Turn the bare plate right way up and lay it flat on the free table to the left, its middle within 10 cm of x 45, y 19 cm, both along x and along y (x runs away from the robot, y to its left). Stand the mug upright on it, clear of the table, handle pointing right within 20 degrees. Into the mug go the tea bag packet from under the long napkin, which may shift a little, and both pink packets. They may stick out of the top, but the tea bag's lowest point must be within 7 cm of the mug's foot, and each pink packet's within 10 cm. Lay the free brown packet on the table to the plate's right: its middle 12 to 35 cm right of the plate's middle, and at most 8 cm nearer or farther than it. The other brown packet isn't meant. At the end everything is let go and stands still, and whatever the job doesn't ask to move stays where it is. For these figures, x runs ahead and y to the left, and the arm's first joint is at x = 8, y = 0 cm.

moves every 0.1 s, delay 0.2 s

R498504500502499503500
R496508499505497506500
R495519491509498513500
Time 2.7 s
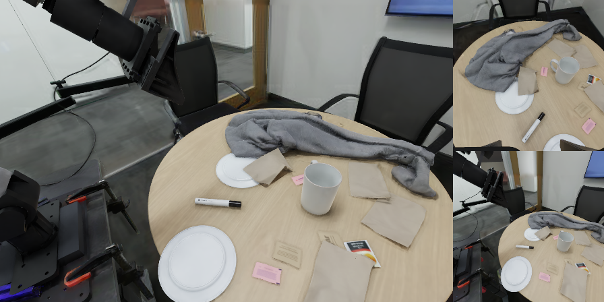C538 R473542351564567538550500414074

R495530481512499519500
R494547469514500528500
R491561463516500534500
R490572456518501540500
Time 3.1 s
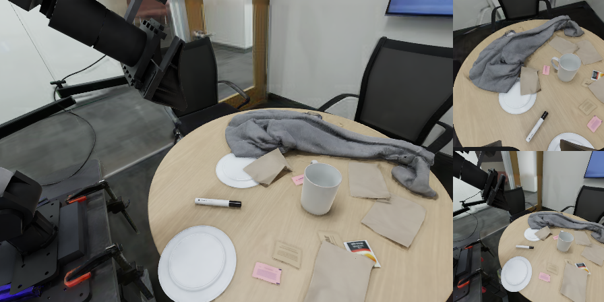C538 R475543345561567542547512413074

R487573453520503542500
R486567456520503540500
R486558460520504536500
R490545465519503531500
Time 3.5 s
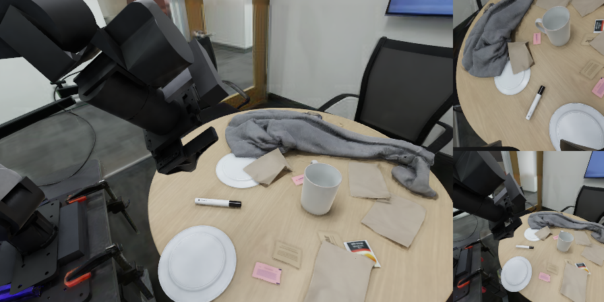C538 R478564327539579548528539412074

R494537467518504527500
R495535468517504526500
R493536469517504526500
R491541470516504524500
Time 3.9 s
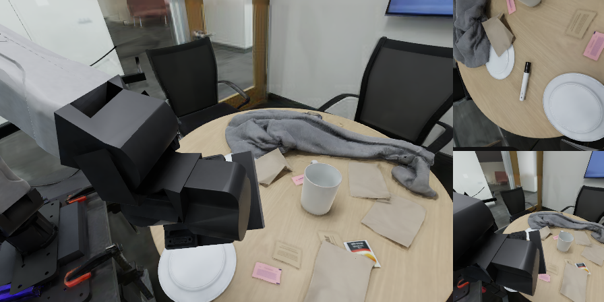C538 R478582311517579558504559419074

R489545470515505522500
R485547475512504517500
R484547479509503512500
R480544487506501507500
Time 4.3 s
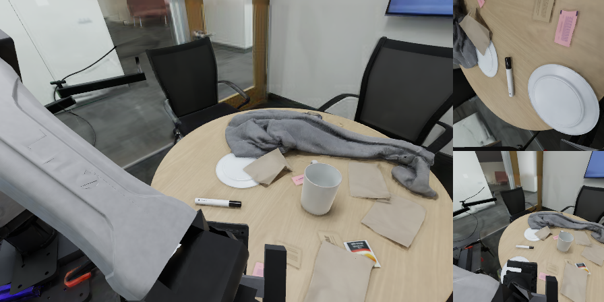C538 R479597299505574567485567427074

R479543491504500503500
R476542494
R472543497502500503500
R473536500503500505500
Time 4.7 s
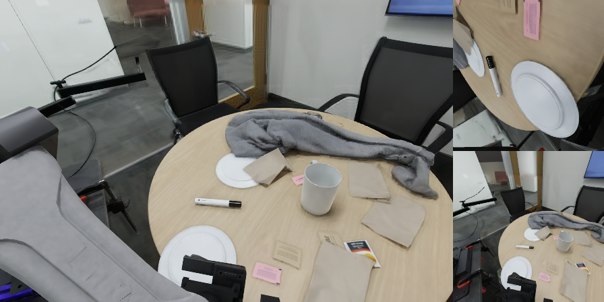C538 R474610294502571571478569431074

R477528501503500505500
R483517502502500504500
R487510502502500503500
R489508502502499503500
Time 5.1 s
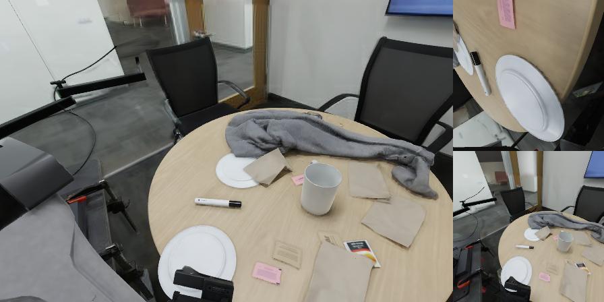C538 R469619293501569572476570433074

R489507502502499503500
R489507503502500504500
R489506503502500504500
R490506503502500504500
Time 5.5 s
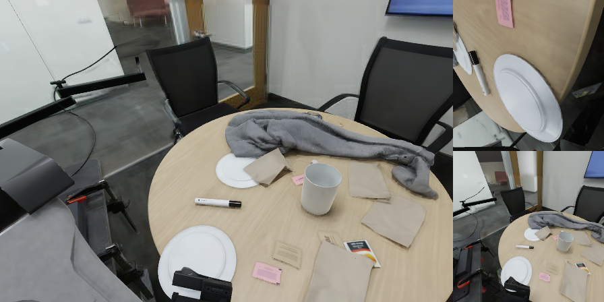C538 R469619293502569572477570433074

R492504502501500503500
R495502501
R498499501
hold
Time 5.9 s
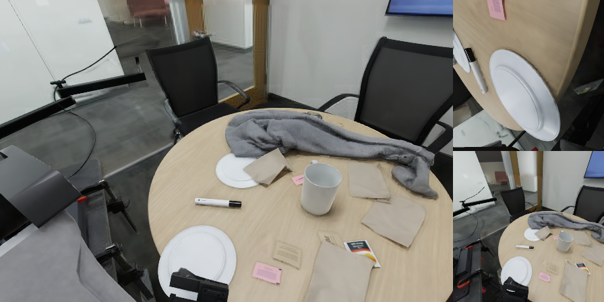C538 R466621294499568573475571434074

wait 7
R501499499
hold
hold
hold
hold
hold
hold
R502504499499500498500
R502509498
R502517501499501497500
R500524504
R499527512
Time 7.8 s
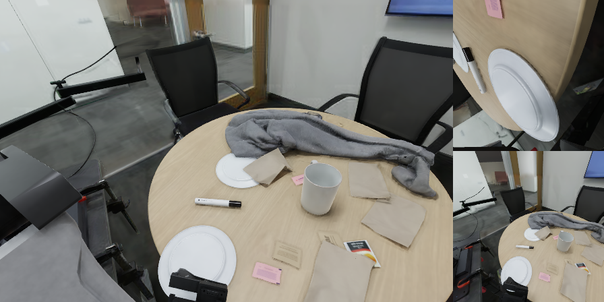C538 R466622293500569572476570433074

R499529519
R498528524
R498525527502501502500
R498519525503501502500
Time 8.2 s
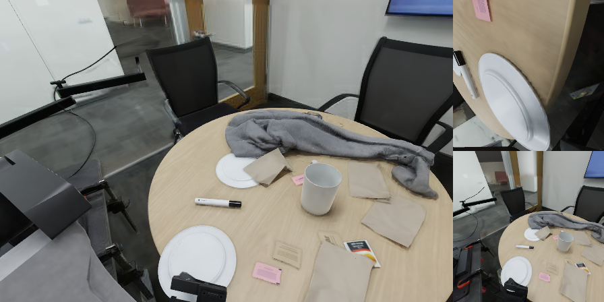C538 R466628294502571571477569432074

R497515521504501503500
R498511514504501502500
R498508511504501502500
R498506510503501502500
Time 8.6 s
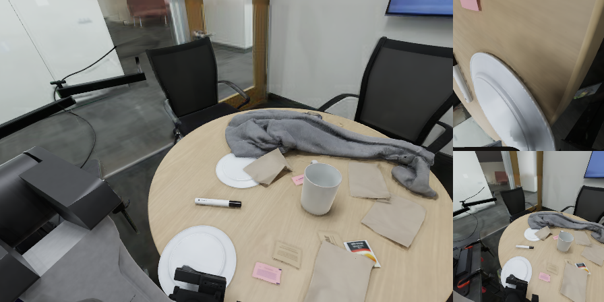C538 R465632300501571571477569431074

R498505510503501502500
R497504510504501502500
R497504510504501502500
R497504509503501502500
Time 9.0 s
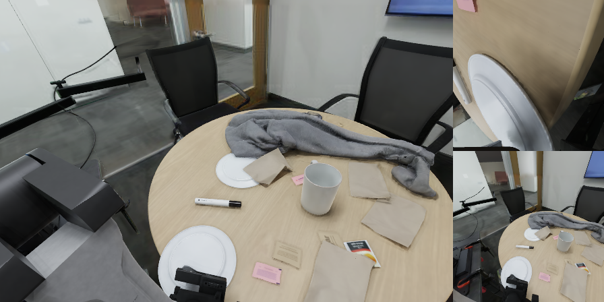C538 R465633300501571571477569431074

R498503506
R499501503
hold
hold
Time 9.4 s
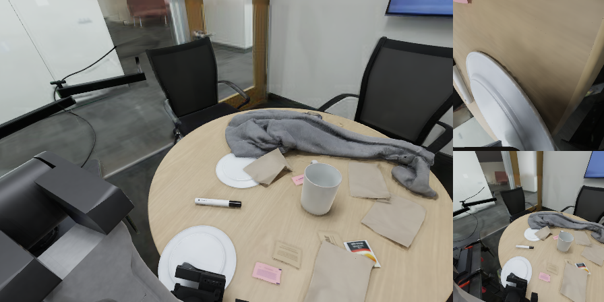C538 R464634302500569573475570434074

hold
hold
R500499499500499500460
R500498499500499500460
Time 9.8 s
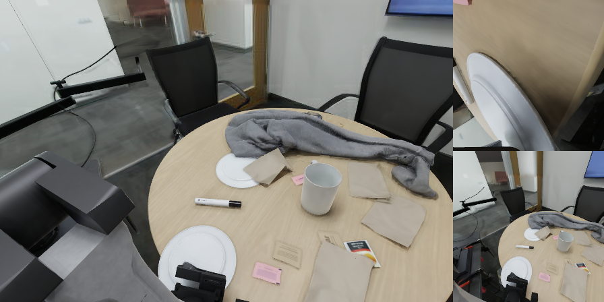C538 R464634302501569573475571434074

R500499499500499500460
R500503496497498500460
R501499496496498500460
R502493497496497500460
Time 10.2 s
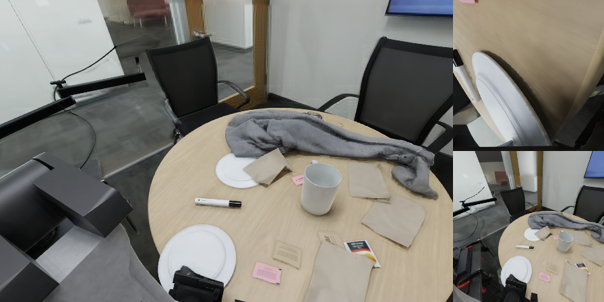C538 R464632303502566575473573437044

R502481499496498501460
R503470501496498501490
R506461504496498500460
R510459507496498499462
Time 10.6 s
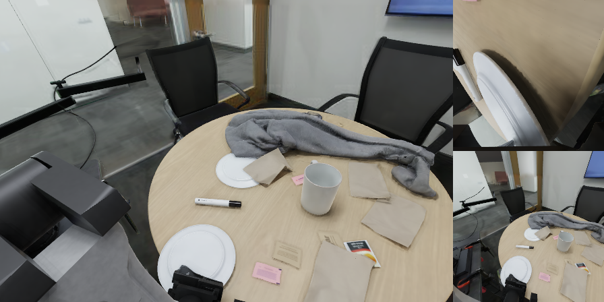C538 R464630304501565576472573437041

R512463509495498499470
R510472506492498500478
R509477507491498500483
R509478508491498500485
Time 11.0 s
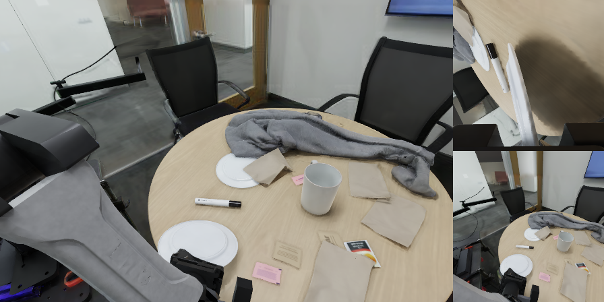C538 R467615309502561579471576442017

R508472509491498501487
R506466510492498502489
R505460507493498501490
R504455505493498500492
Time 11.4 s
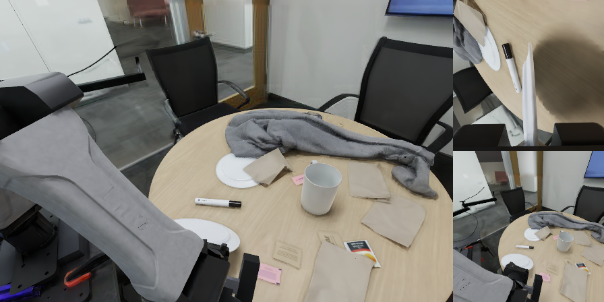C538 R470606314501563578472575440010

R505465500493498499494
R506473499494498498495
R504483498495499499495
R501488497496499500495
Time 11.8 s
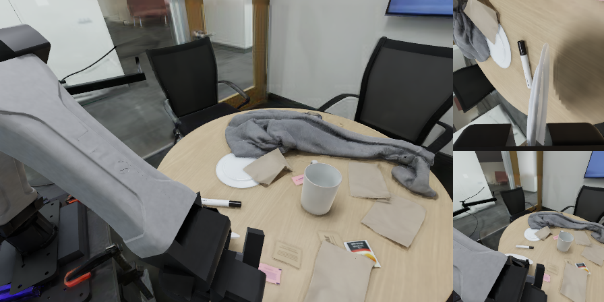C538 R472596317500566575474573437005

R500490496496499500495
R501490496497499499495
R502490496497499498495
R503490496497499498495
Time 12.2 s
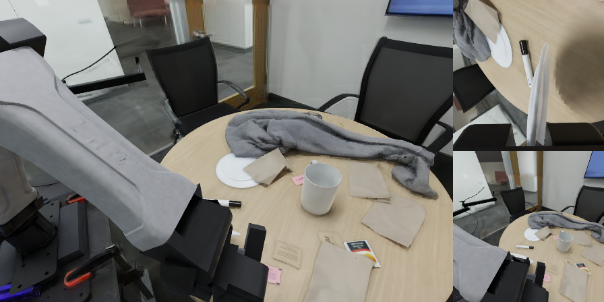C538 R472595317499566575473572436005

R503491496497499498495
R502493497498499498495
R500497499
hold
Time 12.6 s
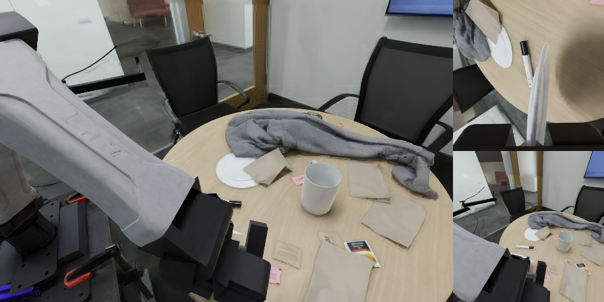C538 R473593316500568573474571434005

R499502500
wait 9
R500501502497497495509
R501500504495493490500
R499499514491485482500
R498495521487478474500
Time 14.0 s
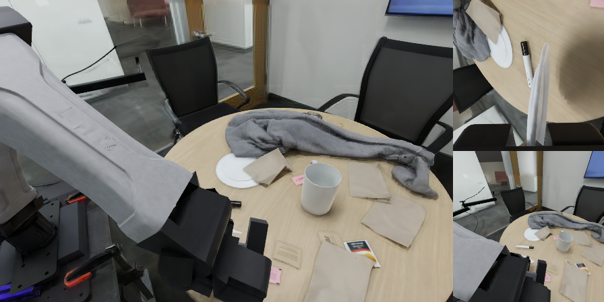C538 R472593316500569572476570433005

R495491532483470467500
R495489538481465462500
R495489541480463459500
R497491541480463459500
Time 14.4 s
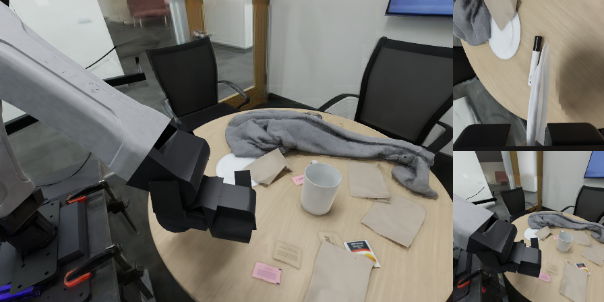C538 R469591326499577564510563423006

R499494541480464458500
R503496542480465457500
R504499544480466456500
R506499546481466455500
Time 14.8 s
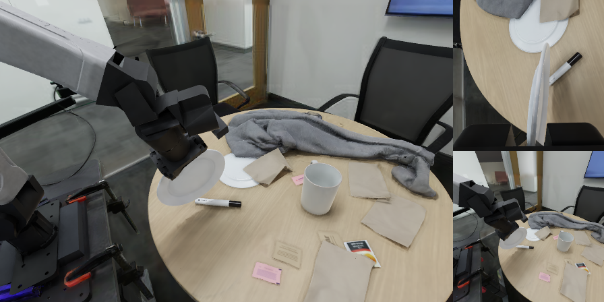C538 R463586343507587550564534431006

R508504548482466455500
R509507550482466454500
R509510553484466454500
R508511556485465454500
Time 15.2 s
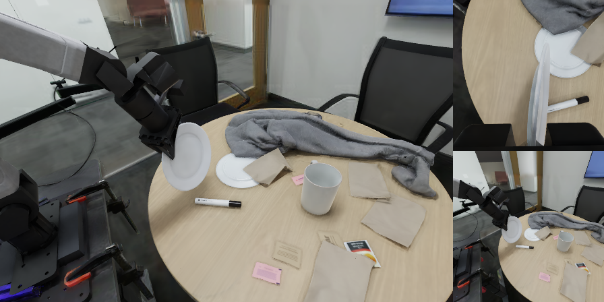C538 R458588361523589540594491466006

R506515557485465455500
R504517556485466455500
R500519553487468459500
R497520550490470463500
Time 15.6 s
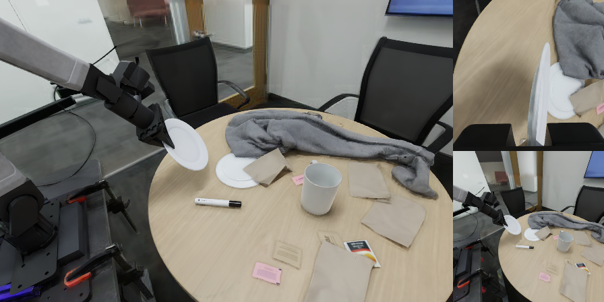C538 R453594380540583539587452512006

R495524532495480474500
R493528515499489484500
R495527502502497492500
R496527498503500496500
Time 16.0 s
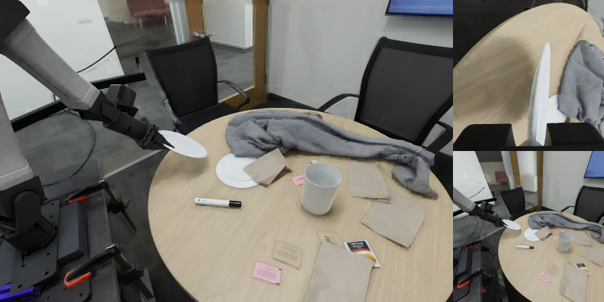C538 R447606392549576543561435546006

R499523498503501497500
R499522499503501498500
R498521500503501499500
R497523498
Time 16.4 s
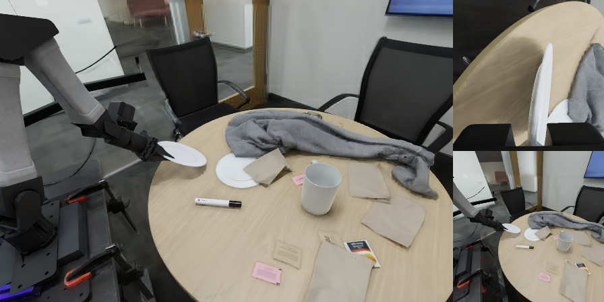C538 R446615391551574543557433548006

R495526494
R493530490498500502500
R492530486495500503500
R491530483493499505500
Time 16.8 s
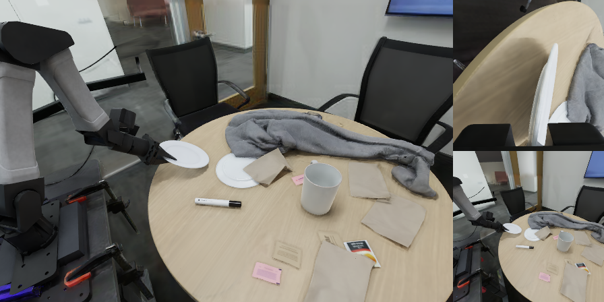C538 R447619393555570546554428543006

R490526483492499506500
R490525482492499507500
R490524482491498507500
R490524482491498507500
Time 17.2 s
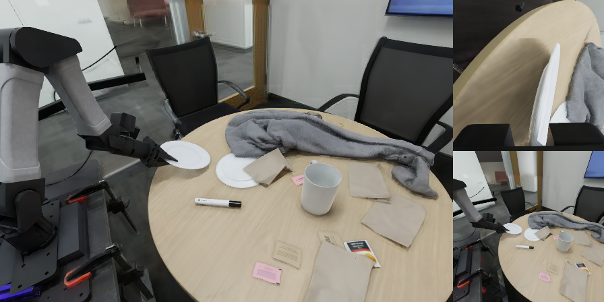C538 R447620393557567547553426541007

R490524482491498507500
R490524482491498507500
R490523483491498507500
R490520484492499506509
R491517485493499506500
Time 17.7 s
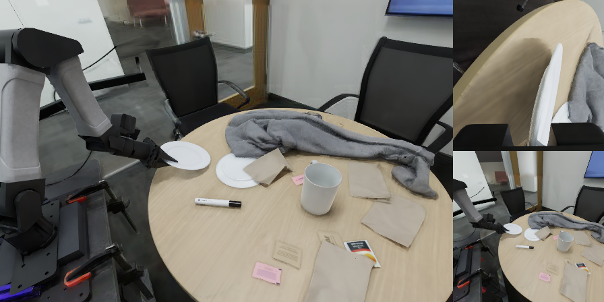C538 R447622393557568546553427542008

R491517486493499506500
R493514486494499505509
R493513489495499505500
R494511490495500504500
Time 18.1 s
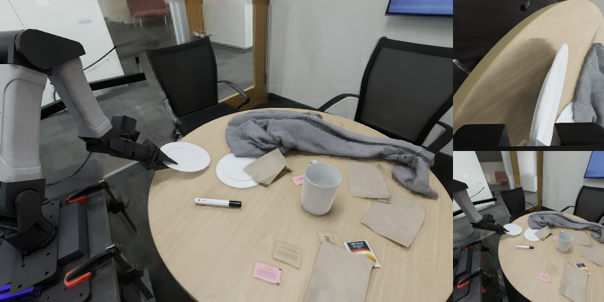C538 R446623392556570546554428544011

R496506495497500502509
R497504496
R498504496
R500501498499501501509
